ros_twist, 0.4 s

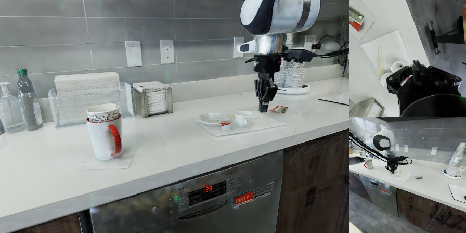R 552 -113 87, 1 -1 -100, -91 41 -2, 7. Camera 33 399 286, 88 -36 -30, -39 -92 -4

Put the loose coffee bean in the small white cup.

twist: {linear: {x: 0.079, y: 0.010, z: 0.008}, angular: {x: 0.00, y: 0.00, z: 0.71}}
gripper: {position: 0.000}
